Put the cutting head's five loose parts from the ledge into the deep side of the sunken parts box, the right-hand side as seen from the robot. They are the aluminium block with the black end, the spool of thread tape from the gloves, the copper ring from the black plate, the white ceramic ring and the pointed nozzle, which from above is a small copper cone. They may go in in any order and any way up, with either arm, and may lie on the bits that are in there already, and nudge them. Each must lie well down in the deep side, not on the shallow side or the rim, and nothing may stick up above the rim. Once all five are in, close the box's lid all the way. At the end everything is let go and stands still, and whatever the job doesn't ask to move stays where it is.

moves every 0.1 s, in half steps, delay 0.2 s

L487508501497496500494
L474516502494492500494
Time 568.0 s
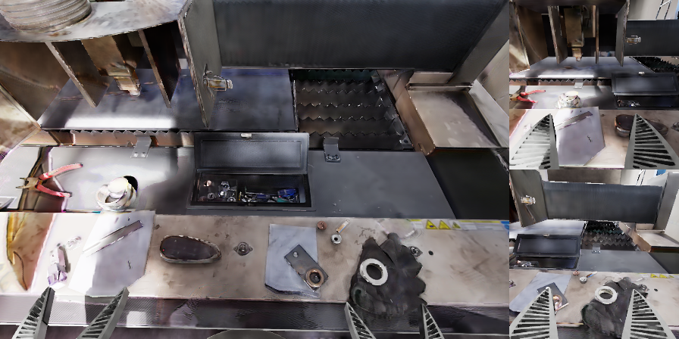C553 R556625266503539592600500497119e535571106 L425619270497533594600502502119e424570106

L453526505490486501484
L437534506484480501487
L423542508482474501476
L412546511480472502482e499590555
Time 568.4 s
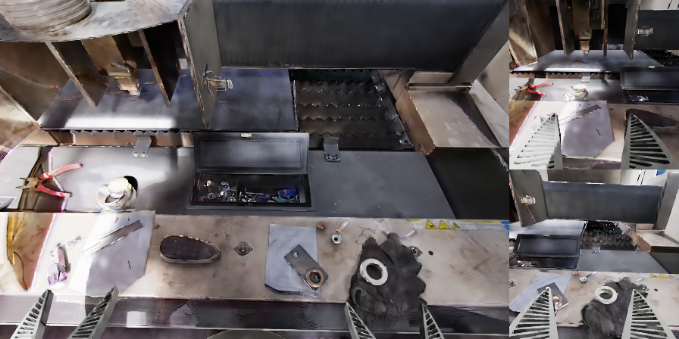C553 R556625266503539592600500497119e535571106 L418624270490539591600504509102e426575109

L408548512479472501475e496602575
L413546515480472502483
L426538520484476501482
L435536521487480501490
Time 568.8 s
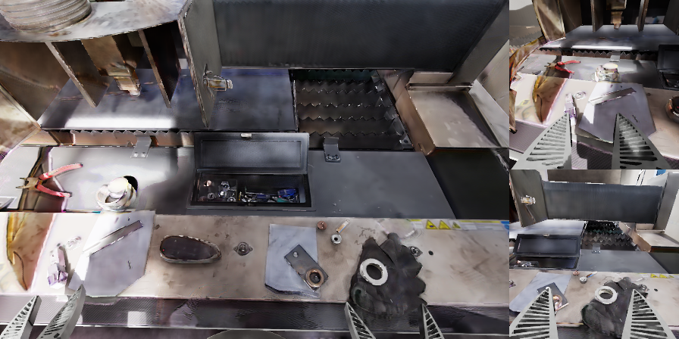C553 R556625266503539592600500497119e535571106 L402635270474552581596507526069e426589117

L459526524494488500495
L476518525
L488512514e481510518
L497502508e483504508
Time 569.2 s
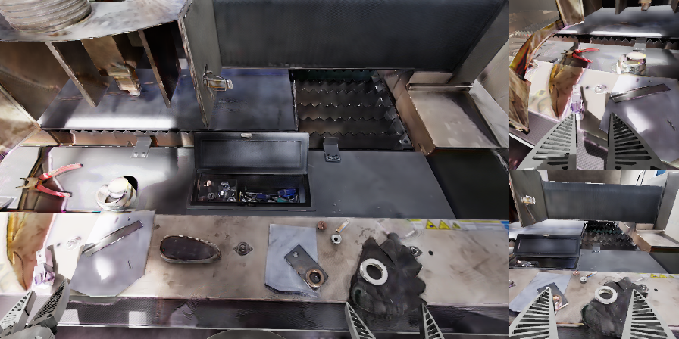C553 R556625266503539592600500497119e535571106 L389643274463559572592511538050e428605134

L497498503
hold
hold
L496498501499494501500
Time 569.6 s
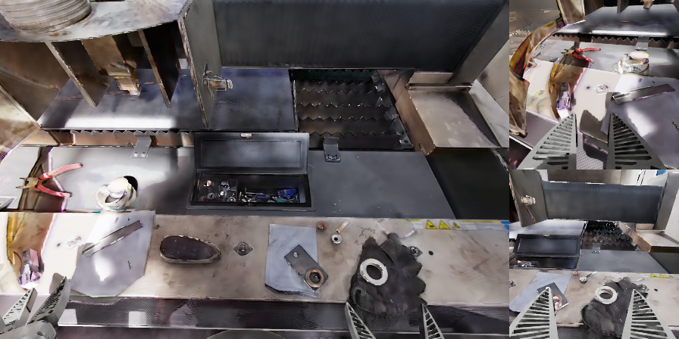C553 R556625266503539592600500497119e535571106 L389644275463559572592511538050e426606135

L491498502497490503500
L488496505498482504500
L484494506497474506500
L481494506495468507506
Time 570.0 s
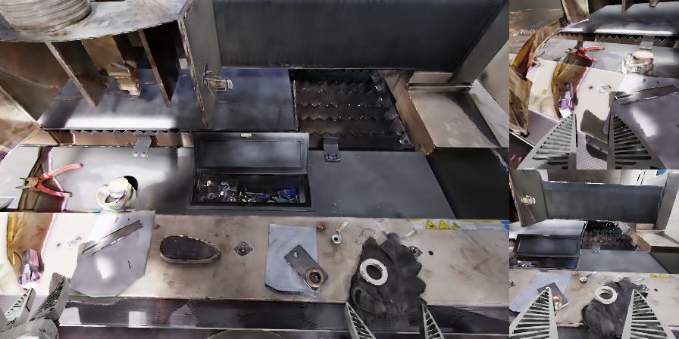C553 R556625266503539592600500497119e535571106 L387643275458559569589513543050e429609140

L478490512497462508506e549536588
L478490512497460508507e553530593
L481490515498462507500
L480492516500466506500
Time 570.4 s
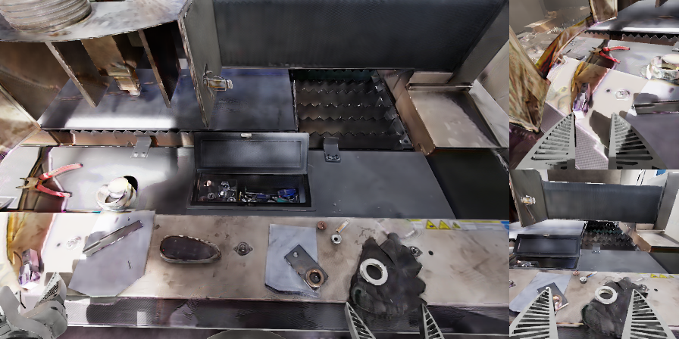C553 R556625266503539592600500497119e535571106 L383642276439558554575520563056e438615154

L481498518500472506500
L482504519500484503500
L484508518500492500500e517500530
L487504507e514498515
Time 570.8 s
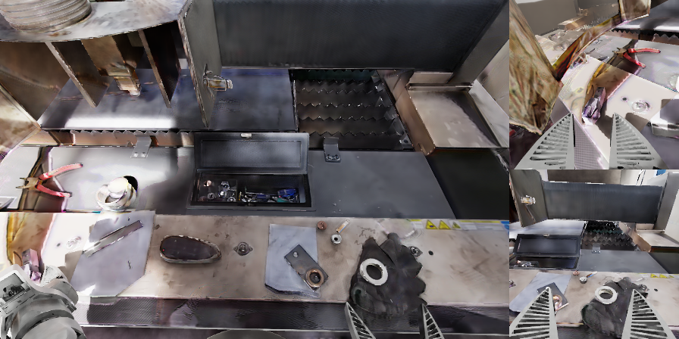C553 R556625266503539592600500497119e535571106 L378642278426556538558525577059e447618169

L501502507
hold
hold
hold
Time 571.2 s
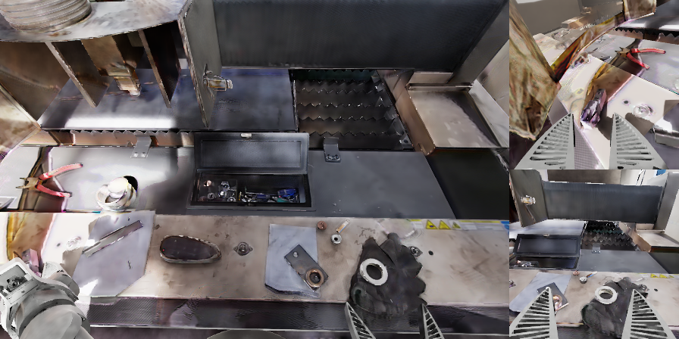C553 R556625266503539592600500497119e535571106 L376643280425556536556525579059e449618173

hold
L488508505
L480516510
L474520516
L471524521
L475520520
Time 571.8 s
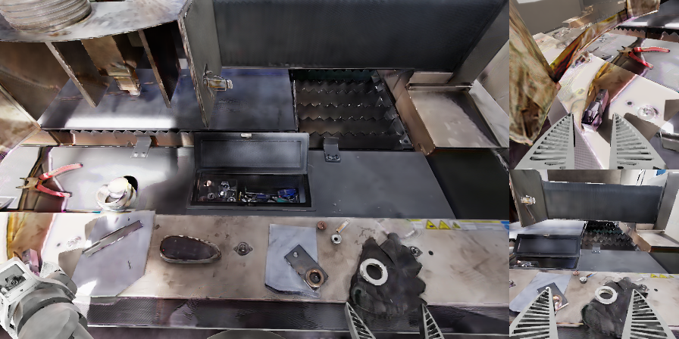C553 R556625266503539592600500497119e535571106 L373645280425556535556525579059e448618174

L481516518
L491508511
L500500506
L503500506500502500491
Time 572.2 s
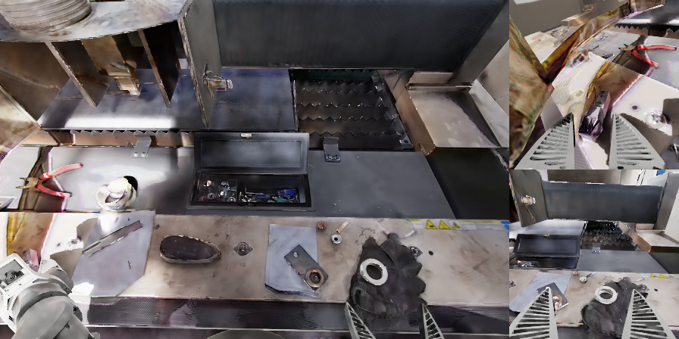C553 R556625266503539592600500497119e535571106 L368649283425556535556525579059e445619175

L501500504500502500491
L503500503500502500483
L504502502501500499483
L504502502500500500483
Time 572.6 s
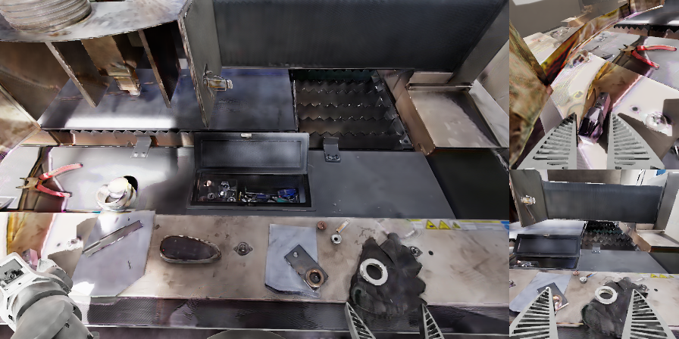C553 R556625266503539592600500497119e535571106 L367649283425555536556525579046e444619176

L503502500500500500483
L501502499500500500483
L501502499500500500483
L501502499500500500491
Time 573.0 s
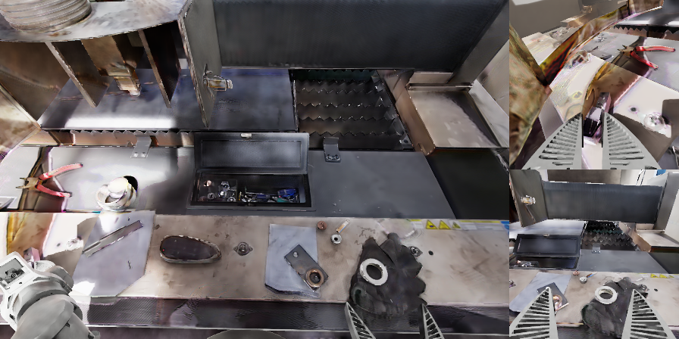C553 R556625266503539592600500497119e535571106 L368649284425555536556525579030e444619175

L500502500500500500491
L507496499500500500491
L513492496
L516486494
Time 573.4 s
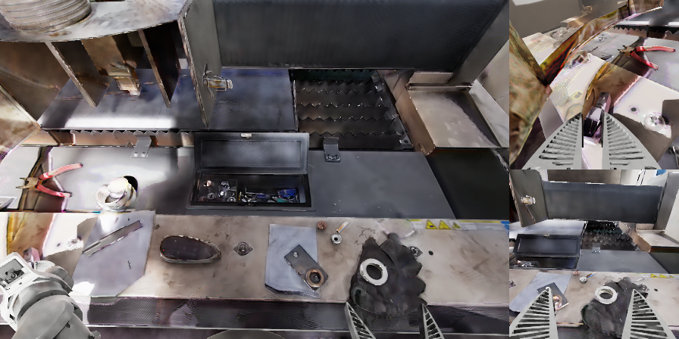C553 R556625266503539592600500497119e535571106 L368649284425555536556525579030e445619175

L517480492
L507484493
L497492494
L495494494
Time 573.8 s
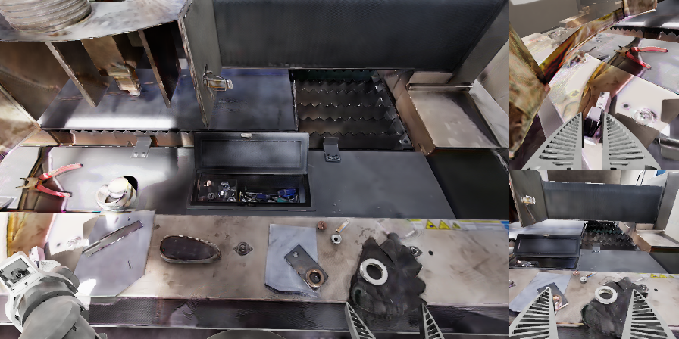C553 R556625266503539592600500497119e535571106 L372647284425556537557524579030e446619175

L493494495
L493494495
L496496498
L496496498
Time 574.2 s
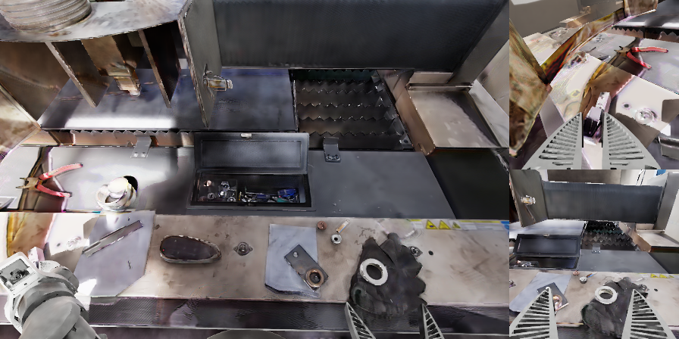C553 R556625266503539592600500497119e535571106 L372647283425555537557524579030e447619175

L499498499
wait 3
L505498506500508500490
L511496509501514501490
L525494518503528500490
L536492524503538500490
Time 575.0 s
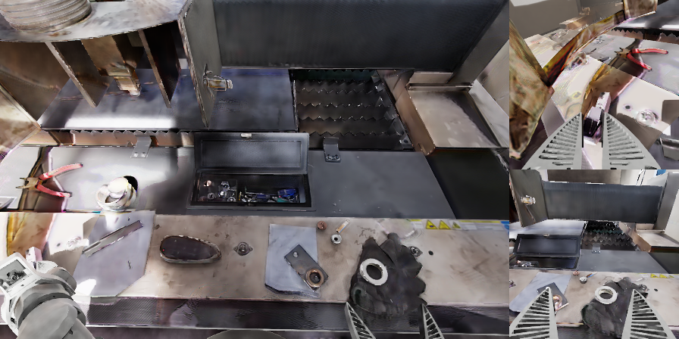C553 R556625266503539592600500497119e535571106 L372646283426555538558525578030e445619173

L553484528504546502490
L568480535507550502490
L585474539507550499490
L599468545507548496490
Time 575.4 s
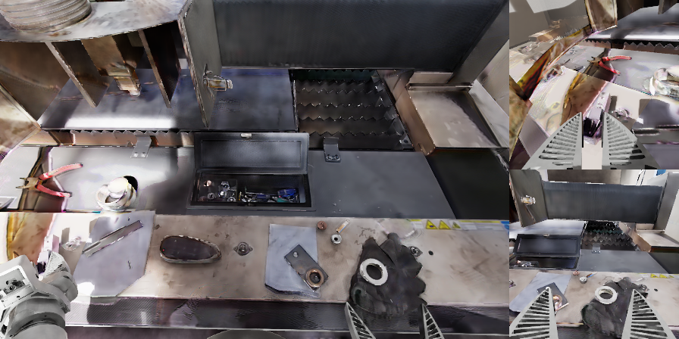C553 R556625266503539592600500497119e535571106 L379643288437553556574522563030e435618163

L604468545507548496490
L604468545507548496490e421478485
L603468547507546496490
L603468549507546496490
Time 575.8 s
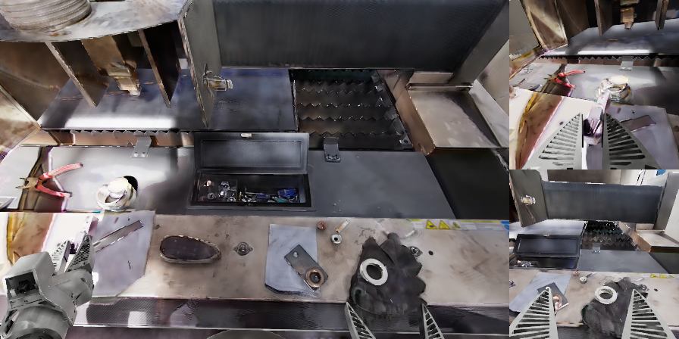C553 R556625266503539592600500497119e535571106 L401636299465550579594516531030e419615156

L605474552505544493490
L607478554502542493490
L605484555499542493490
L604488557496542493490
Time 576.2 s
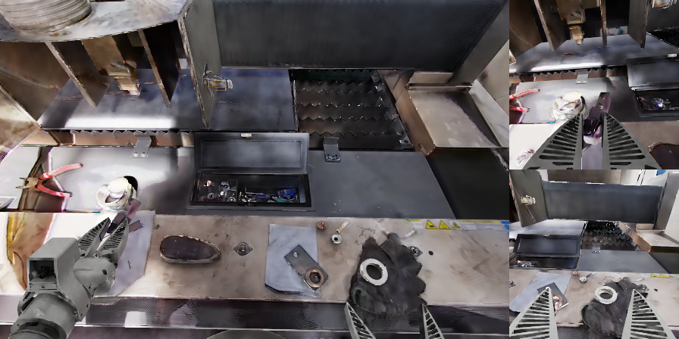C553 R556625266503539592600500497119e535571106 L422631308494548588599511501030e406612160

L601494556495540494490
L602496558493538493490e452478607
L602500558492538491490
L597500561490536493490
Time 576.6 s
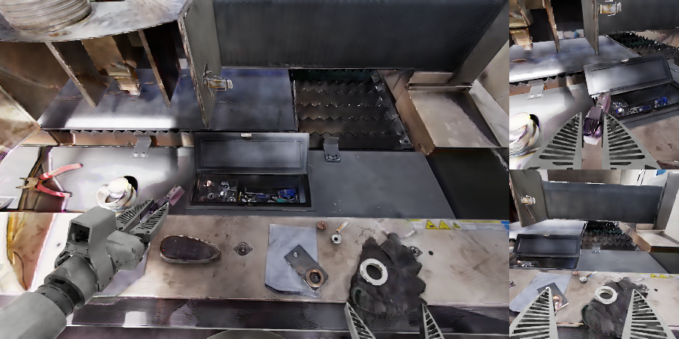C553 R556625266503539592600500497119e535571106 L441630318519550584597506475030e398611175

L598496562490536493490
L596494563490536493490
L595492565492536491490
L594488566492534491490e491426626
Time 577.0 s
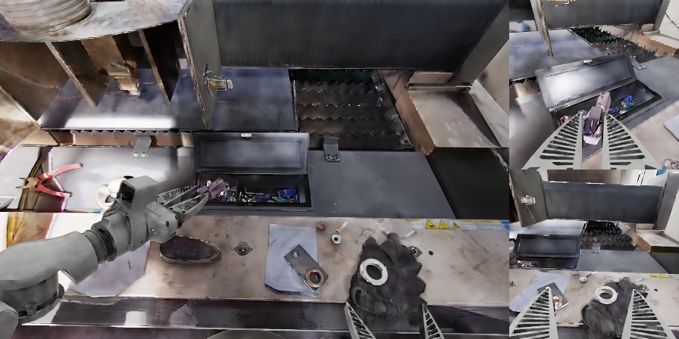C553 R556625266503539592600500497119e535571106 L467633329547555569584496447030e391603201

L589492567492534494490e507418629
L582492574493532495490
L561522572487524509490
L544550565482516522490
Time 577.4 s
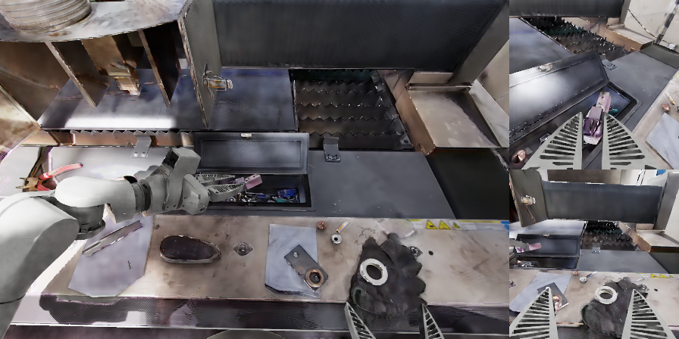C553 R556625266503539592600500497119e535571106 L488637339565558549567486427030e393589227

L520560555482506528490
L508568544483502529490
L506566524488500522490
L509550516494500514490
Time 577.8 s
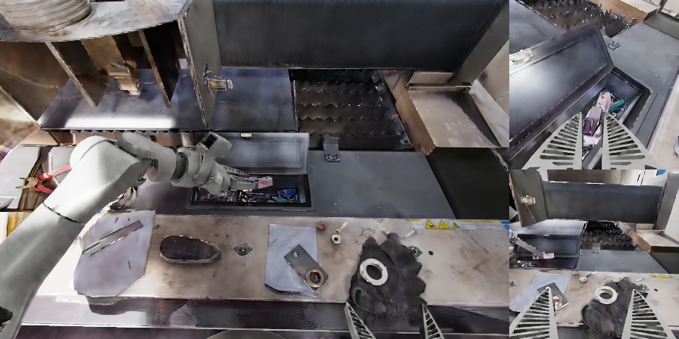C553 R556625266503539592600500497119e535571106 L494653349558575533562486423030e408574249

L508544503495500510490
L508532500494500505490
L506516500497502503514
L504500502500502500510
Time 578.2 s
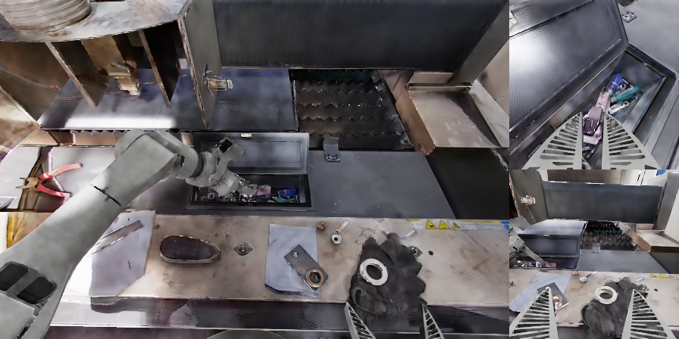C553 R556625266503539592600500497119e535571106 L494665351549582529564489424030e420568256

L503496500501500499506
hold
L497504497
L497504497
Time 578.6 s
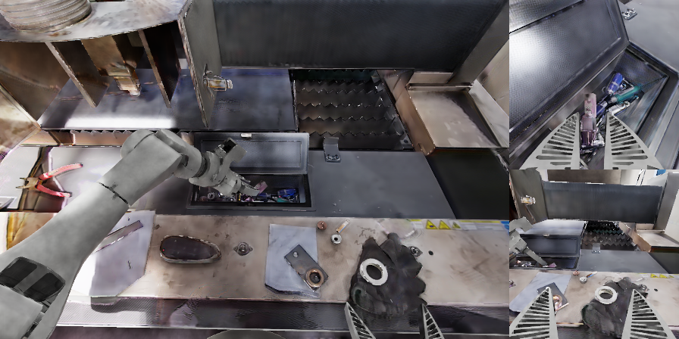C553 R556625266503539592600500497119e535571106 L496665351548583529563490423039e423567257

hold
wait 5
L500484500
L499468501
L499442501
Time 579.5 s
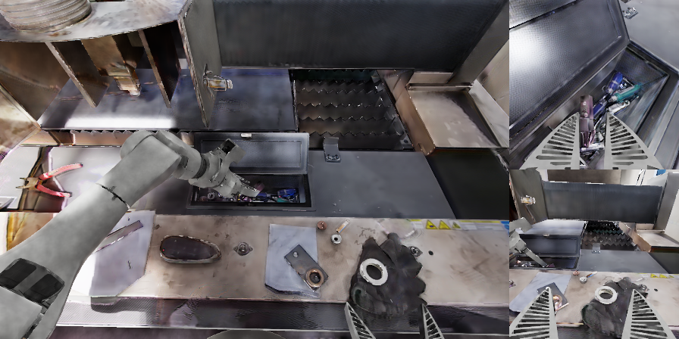C553 R556625266503539592600500497119e535571106 L495666351548583529564489424039e422567256

L500422500503500500500
L499404496511502500500
L496398490517500501500
R508502509493498498500 L479410471521496499500
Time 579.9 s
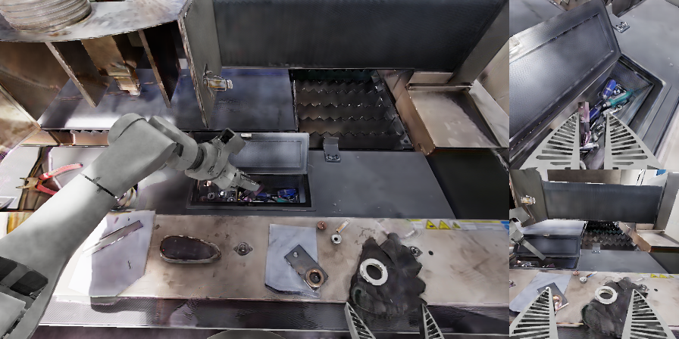C553 R556625266503539592600500497119e535572107 L496653350549582530564490423039e417567255

R515504516487496498500 L464418455524492500500
R521500535476490498500 L432460438520486498500
R529502546468488497500 L414492430519480494500
R536500559462482494494e665726747 L402516427514478492500
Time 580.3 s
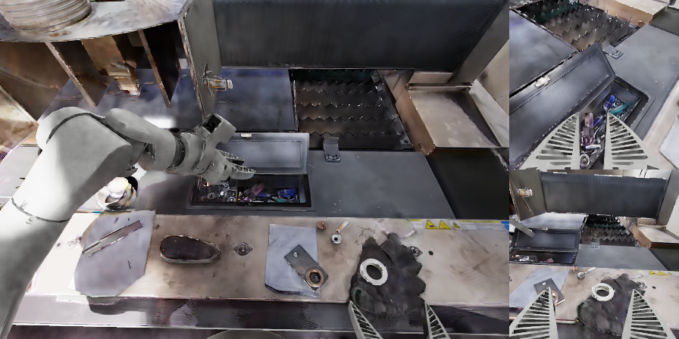C553 R559627268502546589600498499119e539579111 L490631346548575546567502426039e403576245

R526492549469486496494e692658717 L440524452506488497500
R546486550459482488500e823550759 L447522451506488497500
R538492538465484486500e786496704 L461502473507490496500
R550490530448478482471e839400726 L451514453507488496500e464526411
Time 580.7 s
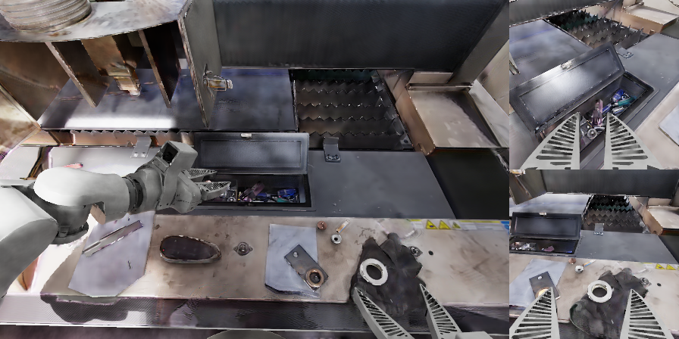C553 R562630274496559581600501504113e553603130 L476631336546568557575505435039e392589227

R558486528433472477471e855310752 L423496449516482491500e453526369
R566486521419468474460e835238778 L404508437516478491500
R570480523409468472463e783186805 L411518424513480491500
R576486541419476471466e710192790 L414516424513480491500
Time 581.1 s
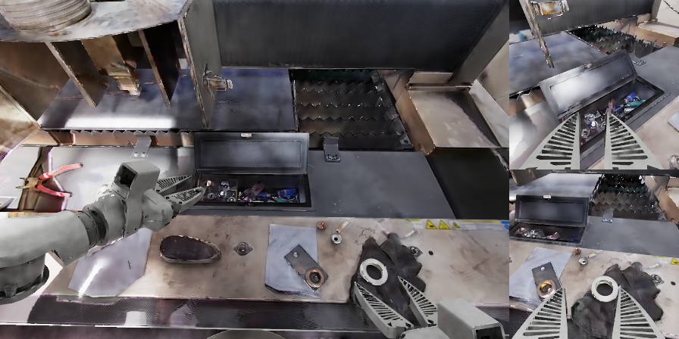C553 R560636277488571569599503514072e585600150 L460627329540558571584507446039e384595203

R580492563432482473486e639236772 L411514427513478491500
R572494569450490475500e580302720 L414512427512478489500
R594480582474502475500e541362650 L414512427513478488500e521474342
R592460579495508480500e517424577 L425510436512480489500e527472364
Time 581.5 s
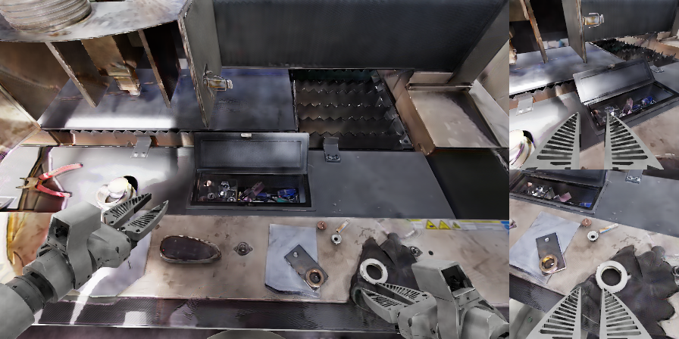C553 R560644276481589543596506529029e612579174 L442625318532547582591507460039e381598174

R549454559507506490500 L433510442510484491500
R509476522506502497500 L451504461507488493500
R501496501 L463508472503490494500
R497502497e496518501 L481504485
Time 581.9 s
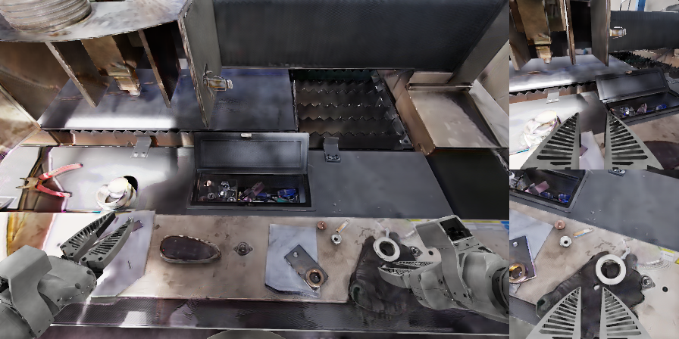C553 R572641286492594533596499527029e617563194 L424625305523535591597503475039e386593146

R496502496e496516501 L493502495
R496498501
hold
hold
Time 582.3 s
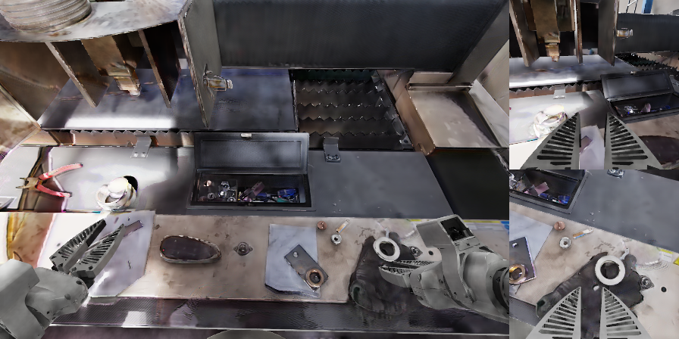C553 R572641286492594533596499527029e616565194 L421626303520534592597502478039e389591141

hold
hold
hold
hold
hold
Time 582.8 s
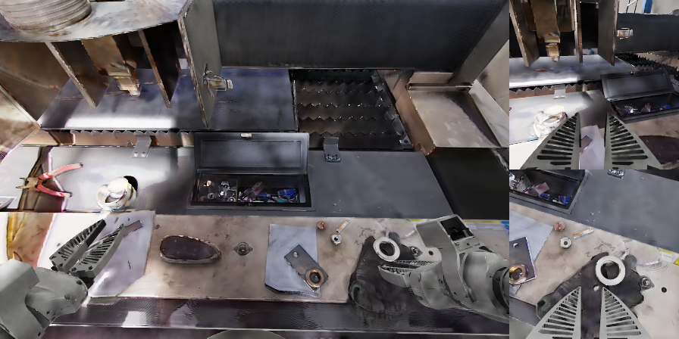C553 R572641286492594533596499527029e616565194 L421626303520534592597502478039e389591140

hold
R501488504
R501478510
R500478533
R501484557e491510552
R505476577511500500500e484534547
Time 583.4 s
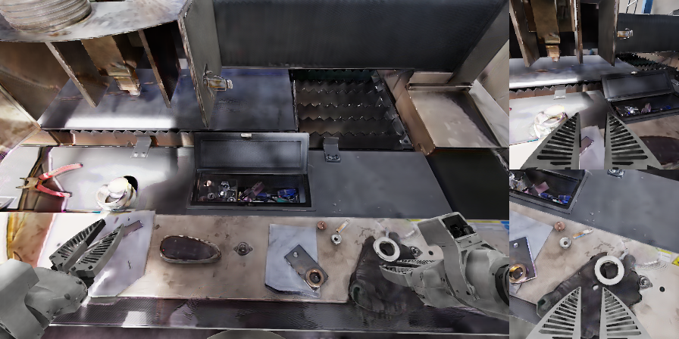C553 R572642285492595530596499528029e616564196 L421626303520534592598502478039e389591141

R490490560508498503500
R492520524
R494518520
R495524513e497510500
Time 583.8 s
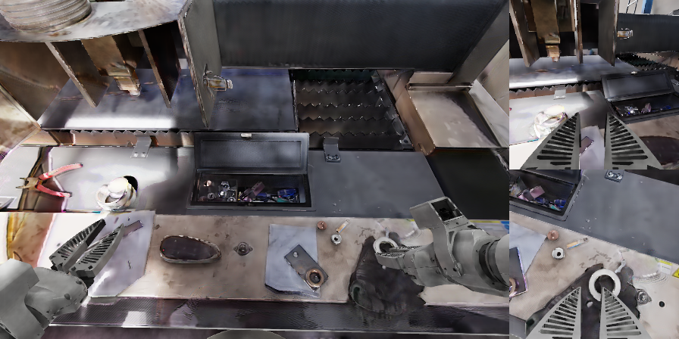C553 R572642294492595531596499527029e614568202 L421626303520534592598502478039e389591141

R495528510e497508500
R498516515
R495512513
R495508507
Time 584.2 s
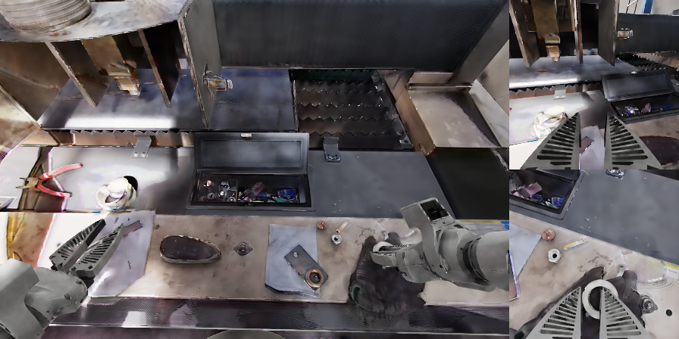C553 R572647296492595531596499528029e613571204 L421626303520534592598502478039e389591141

R496504504
R497502503501502501495
R499500501501502501495
R500502500500500500490
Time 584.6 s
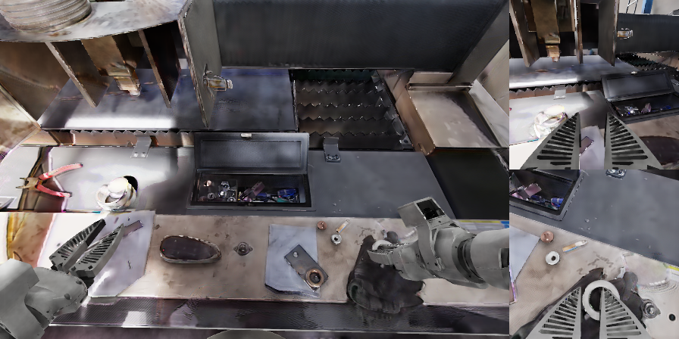C553 R571649298492594532596499528028e612573204 L421626303520534592598502478039e389591141

R500502497500500500490
R501502499500500500490
R500500500500500500493
R501500501500500500494
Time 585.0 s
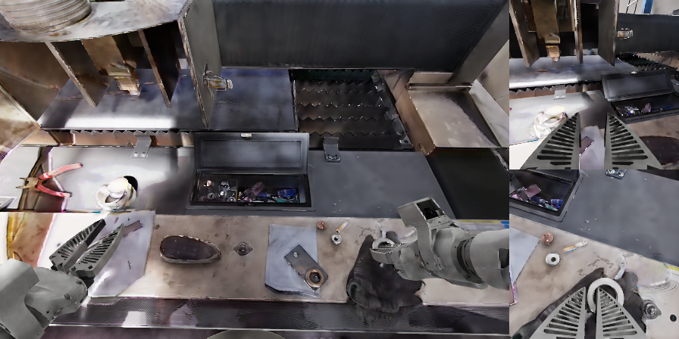C553 R571649298492594533596499527014e612573204 L421626303520534592598502478039e389591141

R501500501500500500494
R500500500500500500495
R500500500500500500505
R500490500
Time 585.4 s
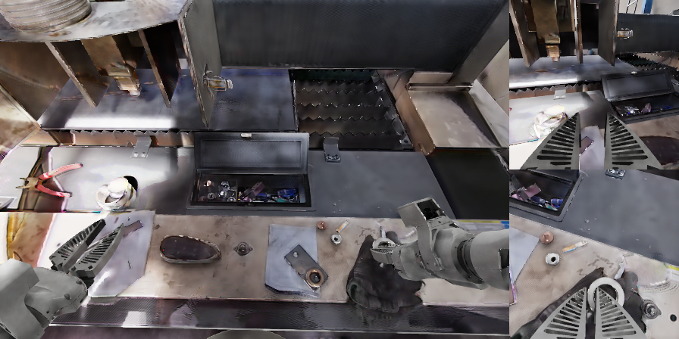C553 R571649298492594532596499527012e612573204 L421626303520534592598502478039e389591141

R500482500
R500468500
R500458500
R503456503
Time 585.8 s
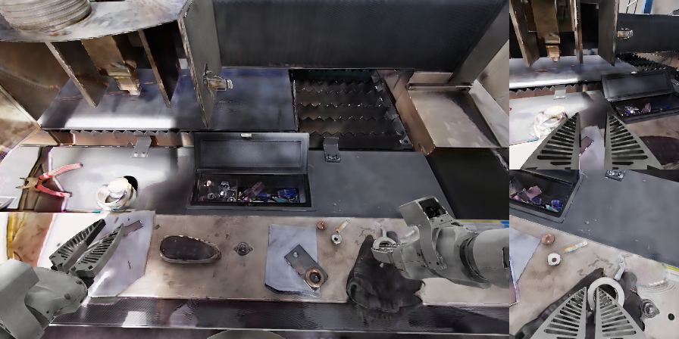C553 R571647298491594532596499527012e612571204 L421626303520534592598502478039e389591141

R501460504e510468505
R500476503e508476500
R501480510
R497492503
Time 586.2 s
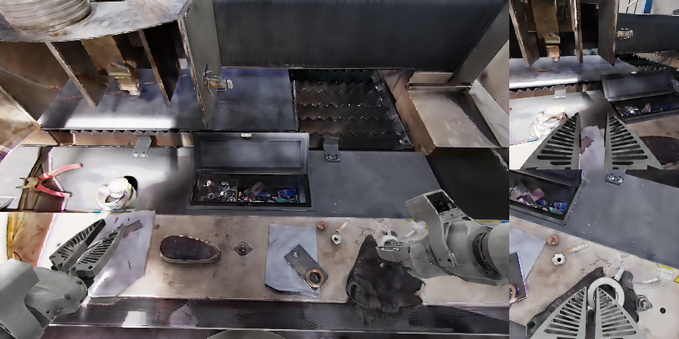C553 R572641297492595531596499527012e614567206 L421626303520534592598502478039e389591141

R496494501
R496494504
R496496504
hold
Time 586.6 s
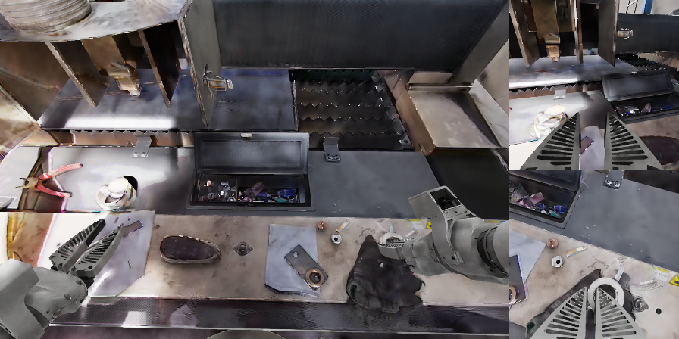C553 R572639298492594532596499527012e614566206 L421626303520534592598502478039e389591141

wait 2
R487500509
R477500519
R459498538503496500500
R445496553e471516562
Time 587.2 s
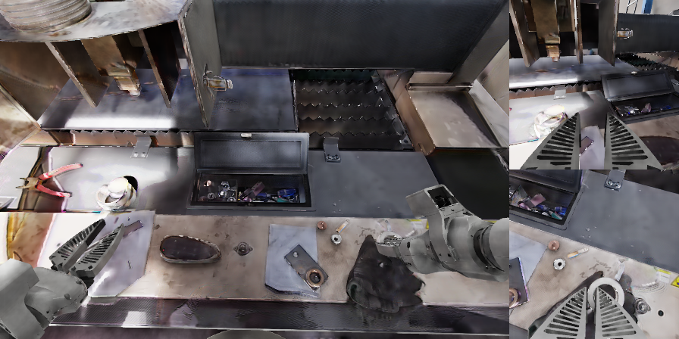C553 R570640299492594532596499527012e613567208 L421626303520534592598502478039e389591141

R425494566e459512579
R421478592507496502500
R413482591506494503500
R413492583503494500500
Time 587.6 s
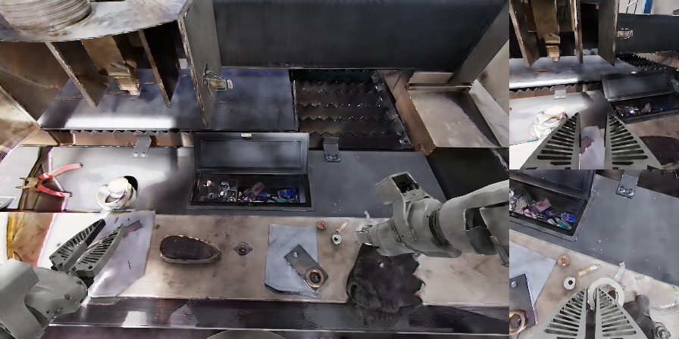C553 R559641308491594532596499529012e606572220 L421626303520534592598502478039e389591141

R413492583503494500500e436484584
R413492583503494500500e436474578
R417480593506496500500
R412486587506496500500
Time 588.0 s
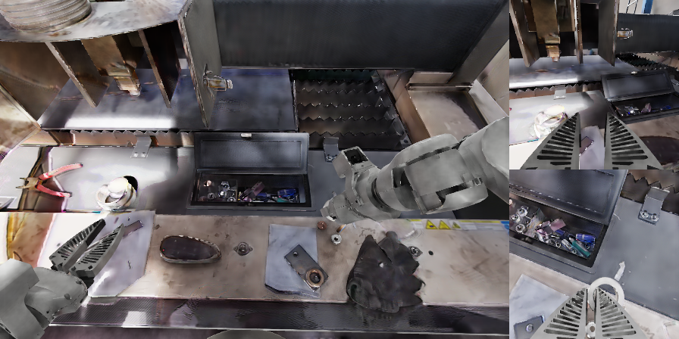C553 R542643323490594531595500532012e592573236 L421626303520534592598502478039e389591141

R412504576503494500500
R414514571500494500500e413466556
R435548557e429474538
R462556568
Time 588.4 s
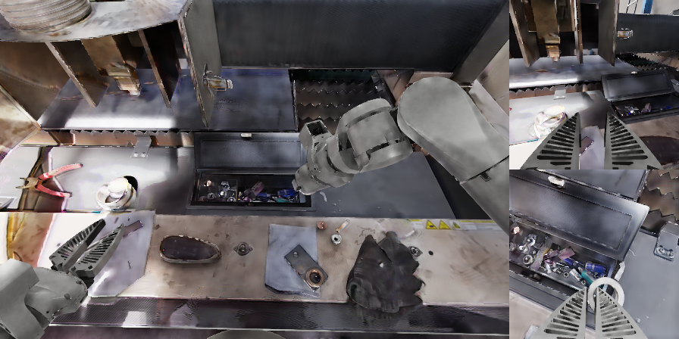C553 R526644340489594533594499534012e575570249 L421626303520534592598502478039e389591141

R481584542
R488590525
R495582510
R497574500
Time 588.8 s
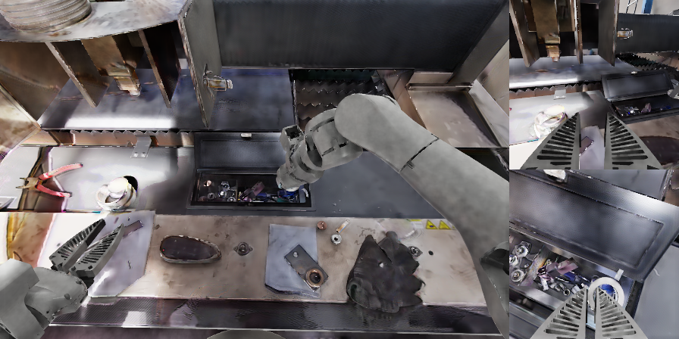C553 R519657351489594534594499535012e563569254 L421626303520534592598502478039e389591141

R500560497
R500546494
R500526494500498500514
R502514496500498500513
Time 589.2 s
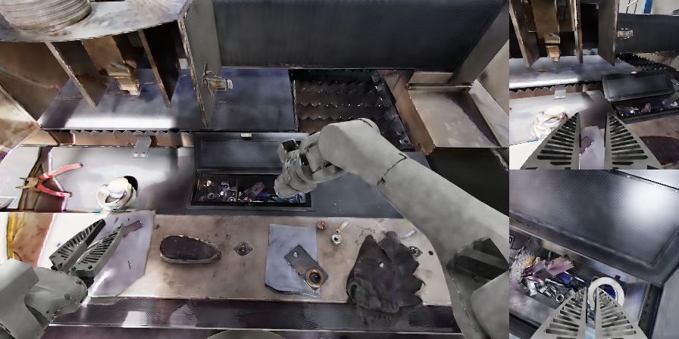C553 R519669352488593534594499535012e559573253 L421626303520534592598502478039e389591141

R504508496499498499508
R506508497
R504504499
hold
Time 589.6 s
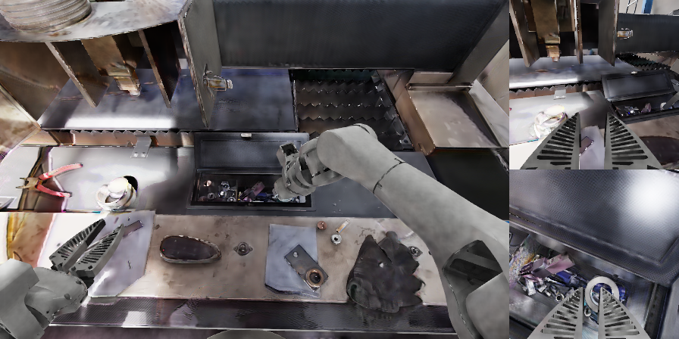C553 R518672352488594533593500535023e558574253 L421626303520534592598502478039e389591141

hold
R504500499
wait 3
R503486500
R503472500
R496446498
